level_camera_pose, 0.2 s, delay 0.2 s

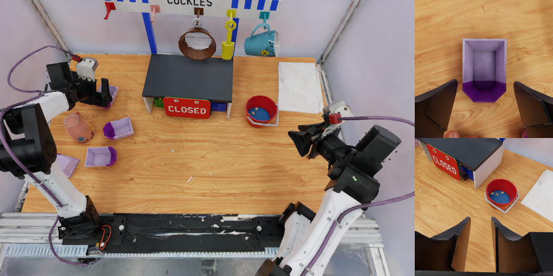R 252 592 329, -51 23 83, 85 -2 52, 29. L -398 786 584, 20 64 74, 97 0 -26, 84. Camera 855, 1 89 46, 100 -2 0
R563648332449523583585498552029 L400697396520564574597500474084

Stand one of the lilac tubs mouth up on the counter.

R563648332449523583585498552030 L402702403520564574597500474085
